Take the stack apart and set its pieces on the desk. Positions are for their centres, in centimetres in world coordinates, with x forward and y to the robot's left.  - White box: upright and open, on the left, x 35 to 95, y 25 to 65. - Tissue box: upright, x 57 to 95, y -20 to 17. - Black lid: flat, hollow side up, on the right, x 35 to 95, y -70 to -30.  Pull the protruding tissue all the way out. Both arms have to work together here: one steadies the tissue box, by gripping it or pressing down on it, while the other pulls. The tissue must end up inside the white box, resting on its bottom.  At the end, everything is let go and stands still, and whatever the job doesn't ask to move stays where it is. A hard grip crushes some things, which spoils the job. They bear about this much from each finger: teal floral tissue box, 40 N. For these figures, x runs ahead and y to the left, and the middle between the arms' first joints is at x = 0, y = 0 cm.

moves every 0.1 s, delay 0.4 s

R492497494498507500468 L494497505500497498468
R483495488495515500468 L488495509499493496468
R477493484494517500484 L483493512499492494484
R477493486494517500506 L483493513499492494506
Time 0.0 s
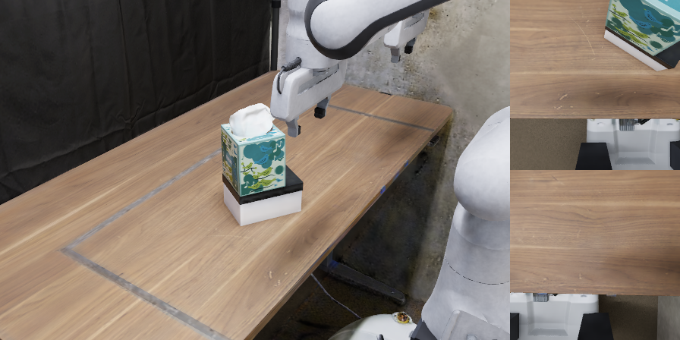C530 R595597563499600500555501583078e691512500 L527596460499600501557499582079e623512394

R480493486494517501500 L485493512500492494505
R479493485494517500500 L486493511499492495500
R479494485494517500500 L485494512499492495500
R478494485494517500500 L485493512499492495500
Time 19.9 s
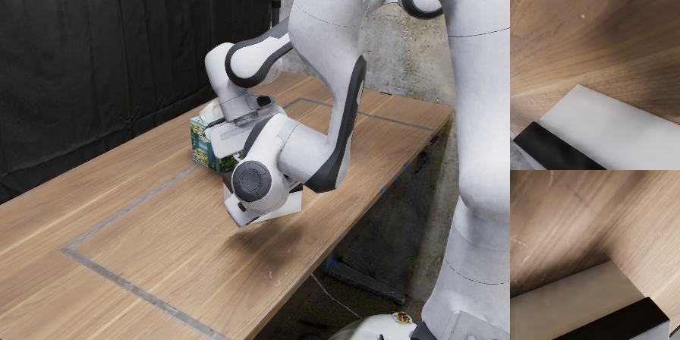C530 R508652526538583460593467518067e594552535 L515654493517560578421556475000e557519436

R501500495 L499501506
R501501496 L499500505
R501501496 L499500504
R501500496 L499500504
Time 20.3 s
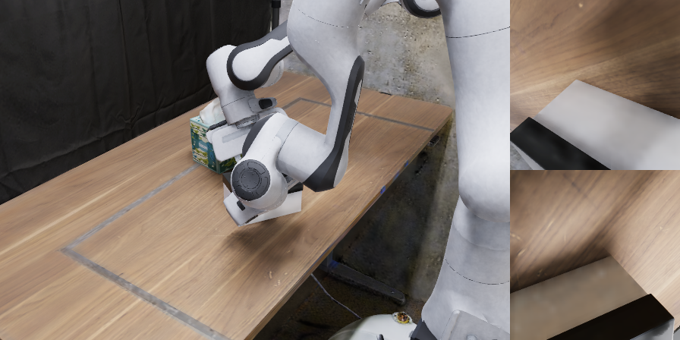C530 R509653524537584460593467518067e594551535 L515655495517560578421556475000e556520437

R501500496 L499500504
R500500496 L499500504
R500500496 L499500504
R500500496 L499500504
R500500496 L499500504
R500500496 L499500504
R500500496 L499500504
R500500496 L499500504
R500500496 L499500504
R500500496 L499500504
R500495496 L499494504
R501490496 L499489503
R501486496 L499485503
R502486495 L500484502
R501488495 L500485503
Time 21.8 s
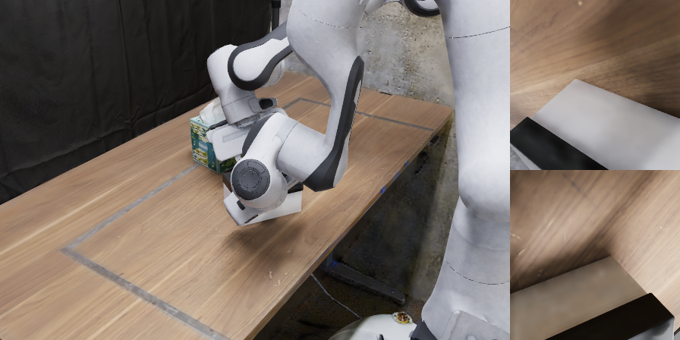C530 R509653524537584460593467517067e594551535 L515655495517560578421556475000e557520437

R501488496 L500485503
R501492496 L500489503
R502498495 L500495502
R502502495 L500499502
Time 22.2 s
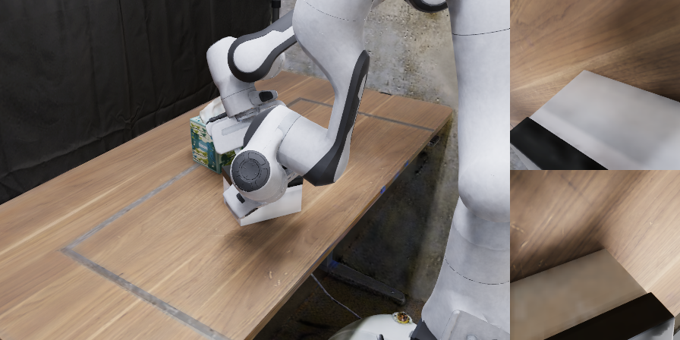C530 R509648524537584460593468517067e596548534 L514650495517560578421556475000e560517435

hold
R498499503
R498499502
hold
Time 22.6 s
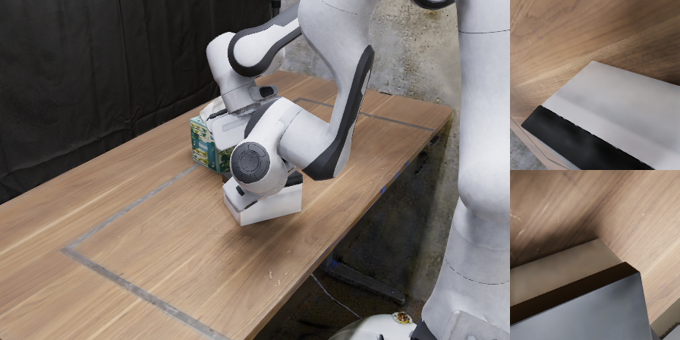C530 R509645523538583459593467518067e596547534 L514647496517560578421556475000e562516434

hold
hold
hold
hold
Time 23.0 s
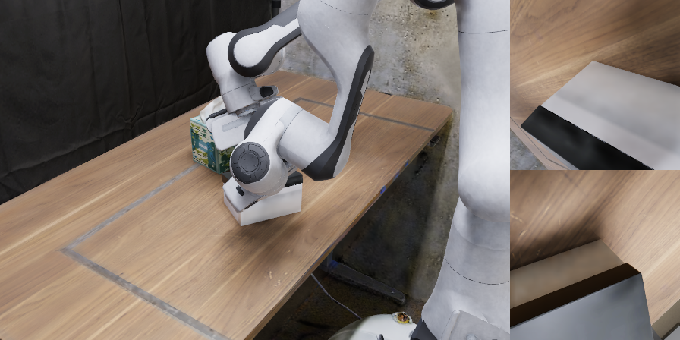C530 R509645523537583459593467518067e596548535 L514647496517560578421556475000e562516434

R497504508 L502501495
R494508515 L504502490
R495514513 L502505493
R498515504 L499506500
R500512498 L498506504
R500508497 L498505505
R501507498 L498502505
R501507497 L498501505
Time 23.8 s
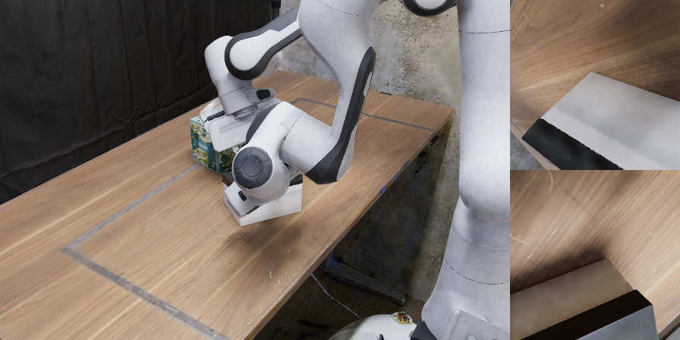C530 R507650527537583459593467518067e594551536 L515649493518560578421556475000e562516433

R501506497 L498502504
R502502496 L499502505
R502499494 L498502506
R503498493 L498502506
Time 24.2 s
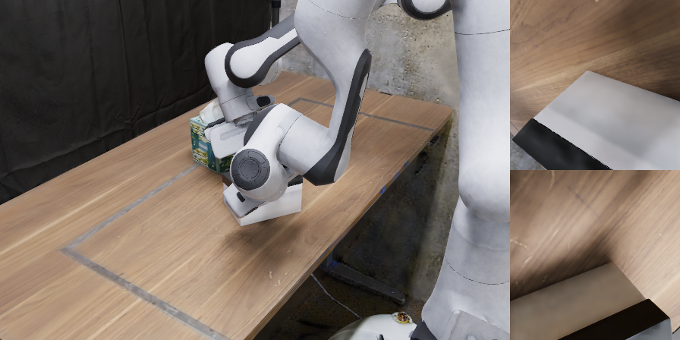C530 R508653526537583459593467518067e594553536 L515650494518560578421556475000e560517434

R502498496 L498502503
R502499497 L498500504
R501499497 L498500504
R501499497 L498500504
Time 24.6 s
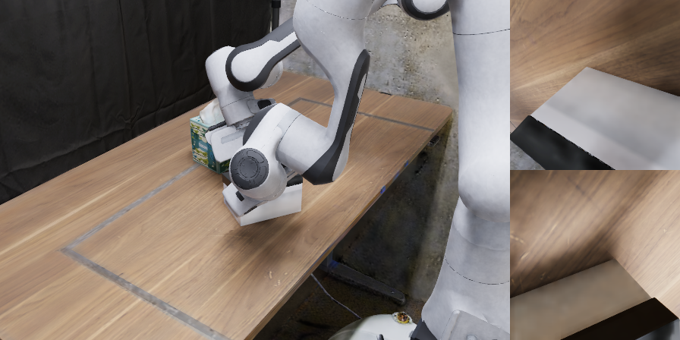C530 R508653525537583459593467518067e594553535 L514650496518560578421556475000e560517435

R501499497 L498500504
R501499497 L499500504
R501499497 L499500503
R501500496 L499499503
R501500496 L499499503
R501500496 L499499503
R501500496 L499499503
R501500496 L499499503
R501500496 L499499503
R501494497 L499497503
R501489497 L499495503
R502490496 L499495503
R502491495 L500495502
R502493495 L500496502
R502491495 L500495503
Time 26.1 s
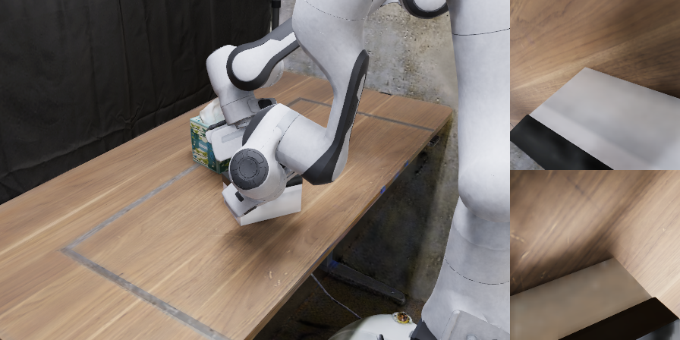C530 R508652525537584460593468517067e594552535 L514650496517560578421556475000e559517435

R502493495 L500496503
R502495495 L500496503
R502495495 L500495503
R502492496 L500494503
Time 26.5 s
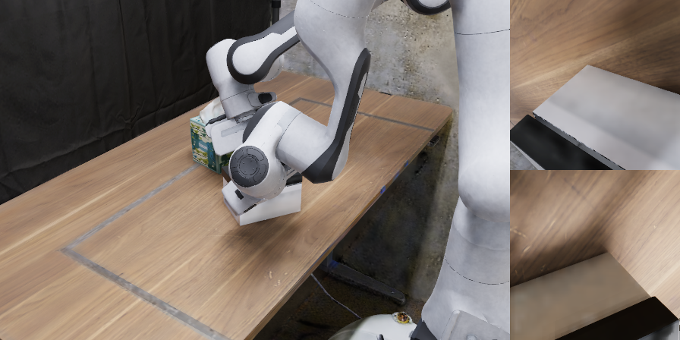C530 R508649525536584460593468517067e595550535 L514649496517560578421556475000e560517435

R502492495 L500495503
R502496495 L500497503
R502500495 L500498502
R502501495 L500498503
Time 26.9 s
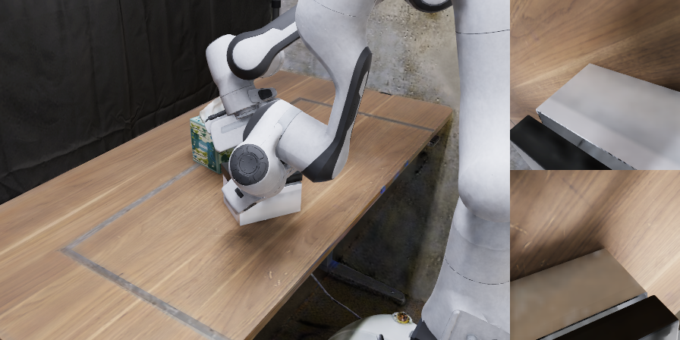C530 R508646525536584460593468517067e596548535 L514648496517560578421556475000e561516434

R501501496 L499498503
R501500496 L499498503
R501500496 L499498503
R501500496 L499498503
R501500496 L499498503
R501500496 L499498503
R501500496 L499498503
R501500496 L499498503
R501500496 L499498503
R501500496 L499498503
R506484499496502501500 L501480506500502500500
R511467502493506503500 L503463508500505500500
R515468504489507509500 L505462510501506500500
R515484502489507513500 L506477508501506499500
R515501501489507514500 L507492508500507499500
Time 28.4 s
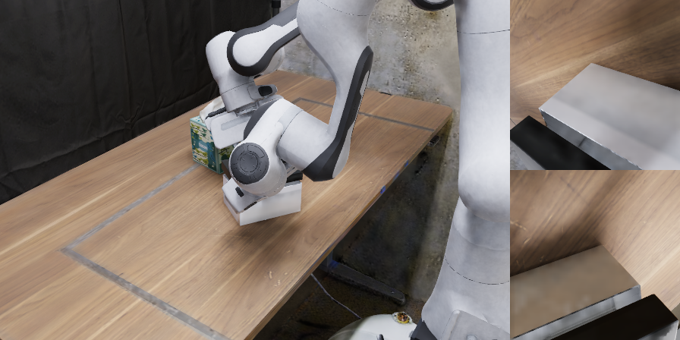C530 R508644525536584459593468517067e597546535 L514647496518560578421556475000e563516434

R515499503489507514500 L505489510500507500500
R515493505488508514500 L505486512500507500500
R516494504488508514500 L507487512500508499500
R516498504489507514500 L507490512500508499500
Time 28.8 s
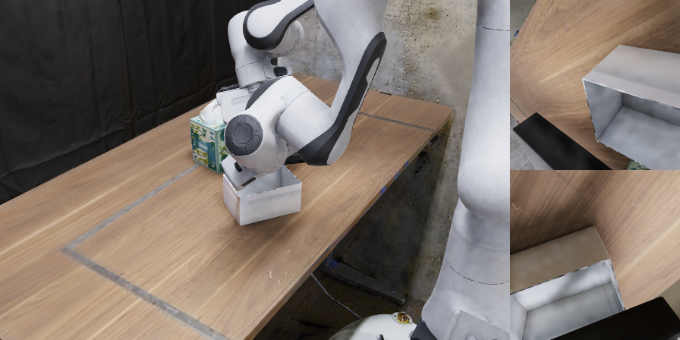C530 R513634528520581445598483511067e607535539 L516636499524560576419556482000e570511430

R516498505490507514500 L507490513500508500500
R516497505490507515500 L508492513500509500500
R517498505490507515500 L508492514500510500500
R517499506490507515500 L508493515500510499500
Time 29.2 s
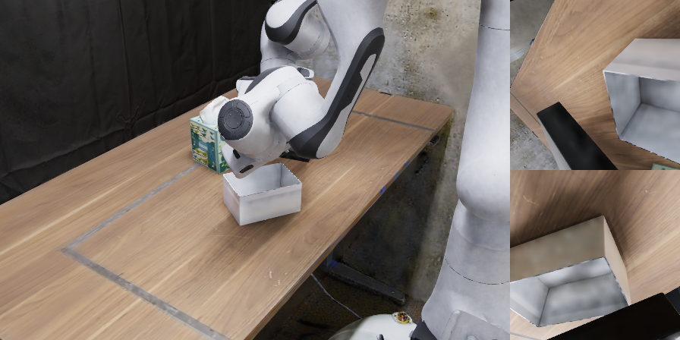C530 R518632532497572431600504500067e616527542 L519631502533560573417556491000e571511430

R517500507491507516500 L508495516500510499500
R517500507492507517500 L509496517500510500500
R518500507492507516500 L509497517500510500500
R518501508493506516500 L511497519499511499500
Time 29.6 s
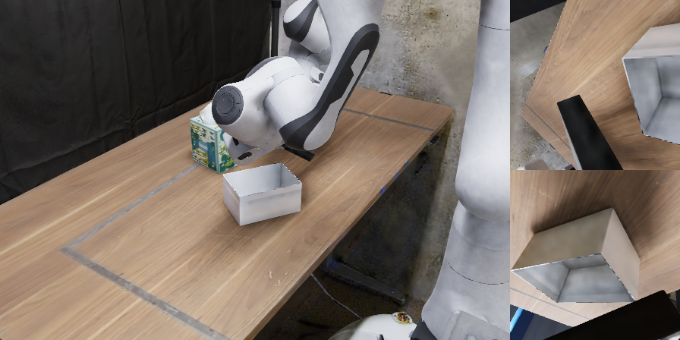C530 R524631536475558423596524487067e623523545 L522628507542560568417555502000e571511430

R518502509494506518500 L511498520499511499500
R517503510495506518500 L510499521500512500500
R518504510496506518500 L511499521500512500500
R518503511497505518500 L512499522500512499500
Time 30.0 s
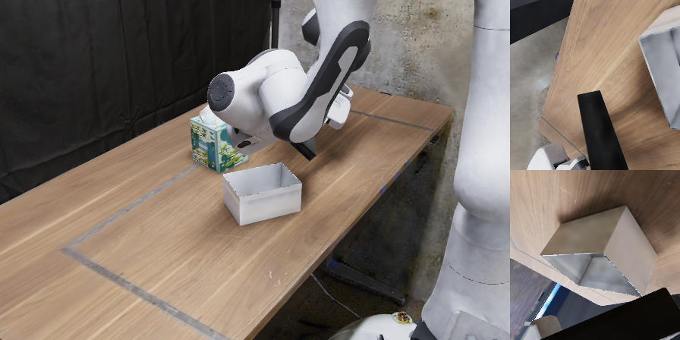C530 R531631541454541421586543473067e628522549 L525627513551560561418555515000e570512433

R518503512498505518500 L513499523500512499500
R518503513500505518500 L514500524500512500500
R518504513502506518500 L514500524500512500500
R520503514503506518500 L515500525500512499500
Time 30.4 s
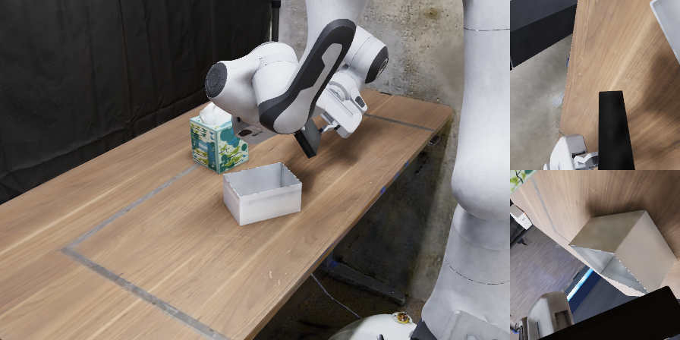C530 R539632548438521424569562461067e632523555 L530626521561560551422555528000e567515438

R520502515504506518500 L515500526499513499500
R519502517506506517500 L515500528499513500500
R519502517507506516500 L516499528499512500500
R519502517508506515500 L517499528500511499500
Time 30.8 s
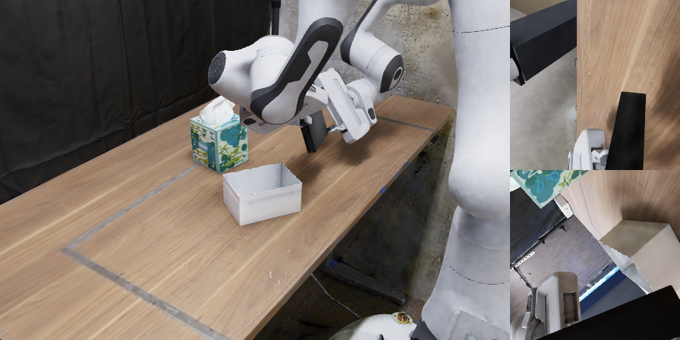C530 R547633555428504431546577457067e635526562 L535626530569560540428555542000e564518443

R520502517509506515500 L518500528500512499500
R520502518510507514500 L518500528500511500500
R519501518511507513500 L518500528499510500500
R518501518512507512500 L519499527499510500500
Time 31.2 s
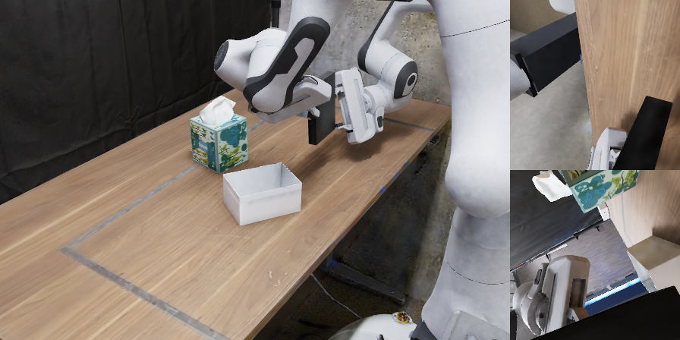C530 R555633564422491438521590461067e640530569 L541626540575560526437556554000e561523450

R518501519512508511500 L519500527500510499500
R519501520513508511500 L520500528500509499500
R518501520514507511500 L521500528499508499500
R517500520514505511500 L520499527499507500500
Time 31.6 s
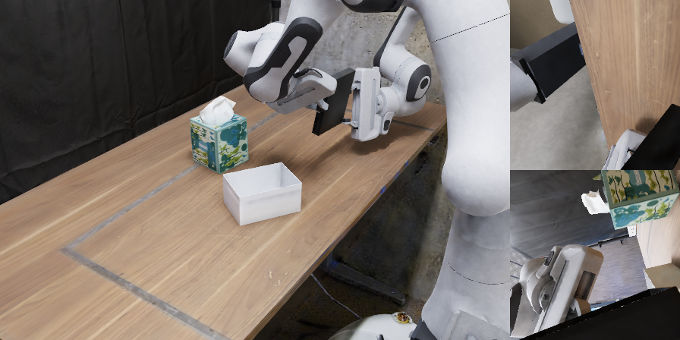C530 R564634574417484446498597474067e645532574 L548626551578560514446555563000e559529457

R516500521514504511500 L520498527500506500500
R516500520515503511500 L521499525500505499500
R516500521516503511500 L522500525499504499500
R515499521516501510500 L522500524
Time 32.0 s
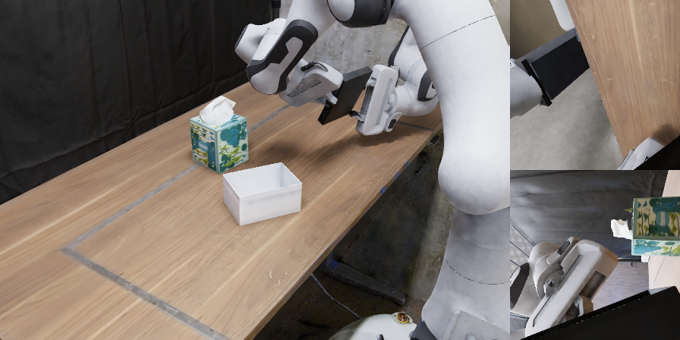C530 R573633584414479453479598495067e650533577 L555627562580560504455556570000e558536465

R513499520515500510500 L522500522500502500500
R512498518516499510500 L521499520
R511499517516499511500 L520500519
R510498516516499511500 L518500518
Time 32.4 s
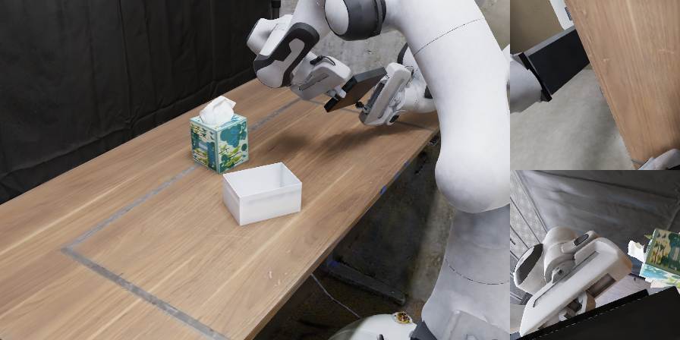C530 R580632594415475454464592518067e654536580 L562626571580560499459556572000e559543471

R509498515516499511500 L517500517
R507498513516499510500 L516500515
R506498511516499510500 L515500514
R505498509516500509500 L513501511
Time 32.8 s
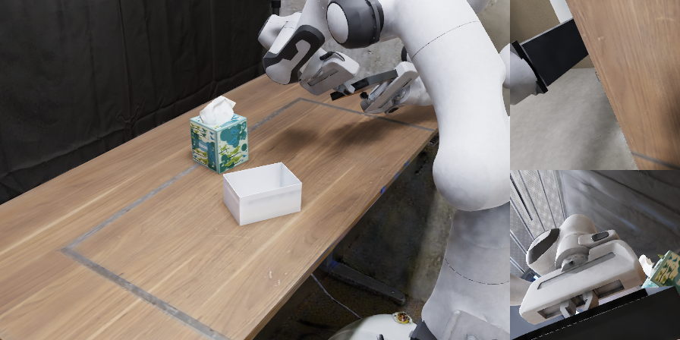C530 R586630603419474448451578538067e657539583 L569626579580560498460556573000e561547475

R504500507516501509500 L511502510
R503502505516504507500 L509505507
R502504504516507505500 L507507506
R501507502516510505500 L506510504
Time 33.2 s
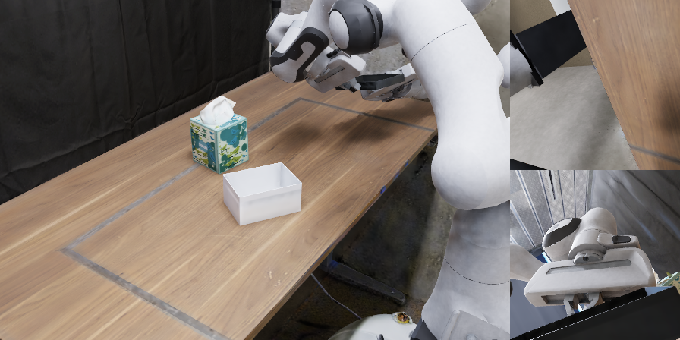C530 R591628610423475441439556556067e660541585 L574626585580560498460556573000e563551478

R500507500515510506500 L505512503
R500511499514510506500 L504514502
R500513499514511506500 L504516501
R499515499515509507500 L504518501501500501500
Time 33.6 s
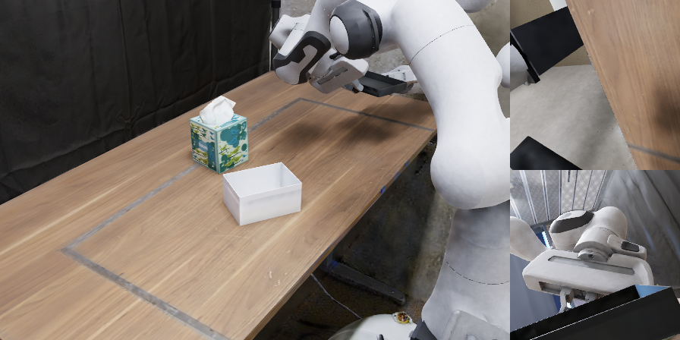C530 R593629612421480442440537571067e661541584 L576629586580560498460556573000e563553480

R499516498516506507500 L505521501501500502500
R496526498514501499500 L505528501505501508500
R496534498512500490500 L505535501508502513500
R495534498510499487500 L506534500509502516500
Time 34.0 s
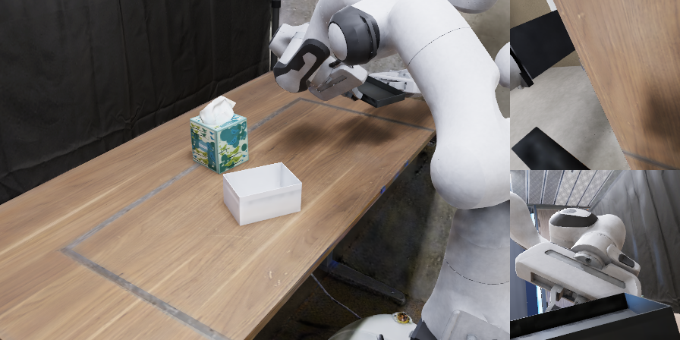C530 R594634613414484452450511586067e662540584 L576636587580560498460556573000e563556481

R495529498507499488500 L506530499509502516500
R496528497506500489500 L505526500509502516500
R497528497506500489500 L506525500509502516500
R497517497504500494500 L506514499506501509500
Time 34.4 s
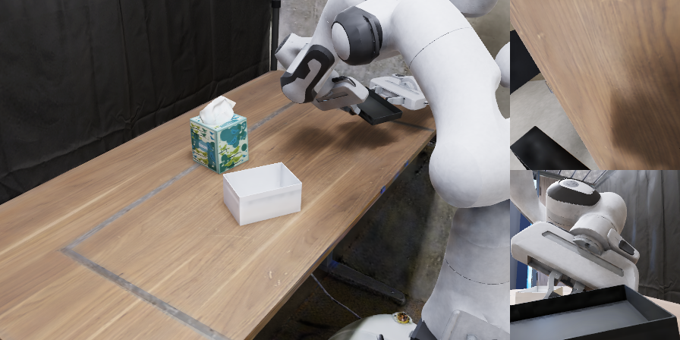C530 R594644613413497451451500587067e661541585 L575647587571570502454544577000e566556482

R496514498504500494500 L506512499505501508500
R496514498504500493500 L505511500505502508500
R496517498504500491500 L506515500505501509500
R496510497503500495500 L506511499504501506500
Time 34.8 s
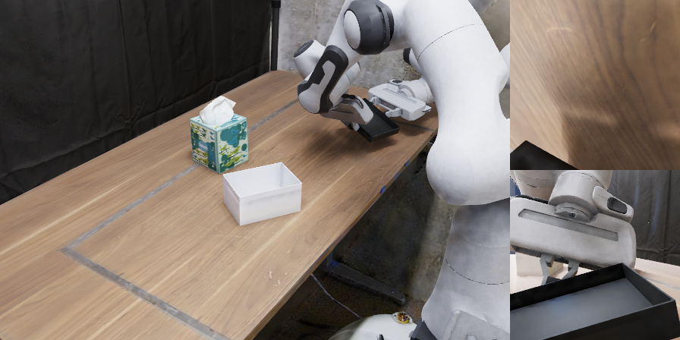C530 R594655613414515452451500587067e658541584 L575659587553584510448523583000e571553483

R496508498501500497500 L505506501503501504500
R496508498 L505505501502501503500
R497509498500500499500 L506506500
R496510498 L505507500501501502500
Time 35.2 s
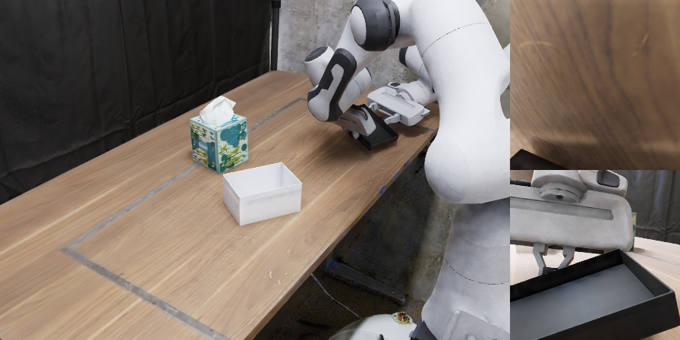C530 R594660613416526453451500587067e655541584 L575664587543589515447511584000e574552484

R496509498501499499500 L505507501
R496508499 L505506501501501502500
R496506498 L506503501
R497503498 L505500501
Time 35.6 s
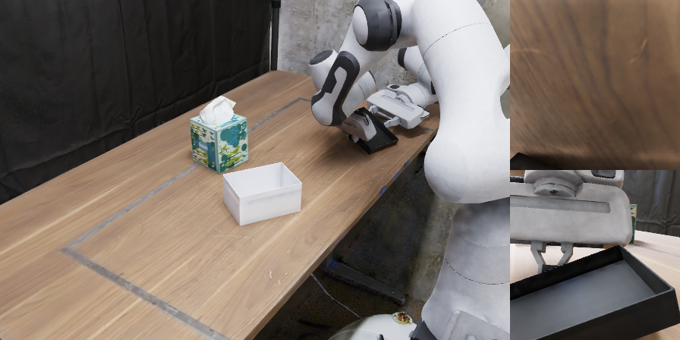C530 R594663613416528453452500587067e655542584 L575667587540590517448507585000e575553484

R497502498 L506499501
R497502498 L505498501
R497502498 L505498501
R497502498 L505499501
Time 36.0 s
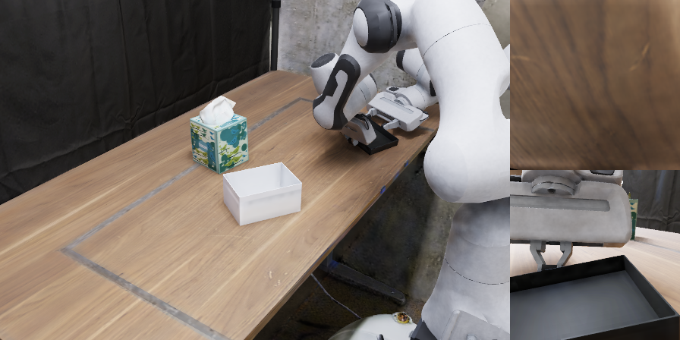C530 R594665613416529453451500587067e654543585 L575669587538591518448505585000e575554485

R497502498 L505499501
R497502498 L505498501
R497502498 L505498501
R497502498 L505499501
R497502498 L505499501
R497502498 L505499501
R497502498 L505499501
R502500501 L500497498
R507499505 L495496494
R504477504501500499500 L492476491
R501457502 L490458488
R486459494502498497460 L487462479499501502539
R474479488502497496460 L483483470498501504539
R468496486502497496460 L480501466498501505531
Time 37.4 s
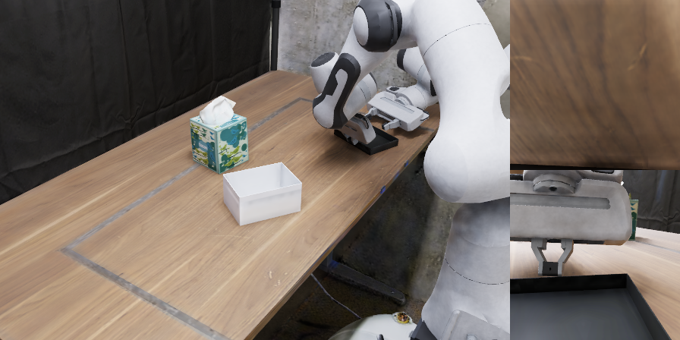C530 R595664614416529453451500587067e654542584 L574667586538591518448505585000e575552484

R481497492502499498470 L486499479499501503510
R484492495502499497492 L486494479499502503500
R478493492502499497500 L483498474498502503500
R466494487503498496500 L478499466498502504500
